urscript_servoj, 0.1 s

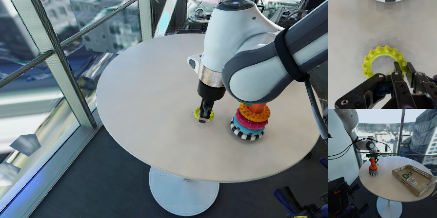R joints 11 33 9 -115 -10 150 -17, 573 211 38, 3 0 -100, -72 70 -2, 14. Camera 281 510 499, 61 -32 -72, -47 -88 -1
servoj([0.1964, 0.5680, 0.1556, -2.0147, -0.1776, 2.6107, -0.2992])
rq_move(215)

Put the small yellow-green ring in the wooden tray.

servoj([0.1398, 0.5406, 0.1645, -1.9590, -0.1599, 2.5315, -0.3690])
rq_move(255)
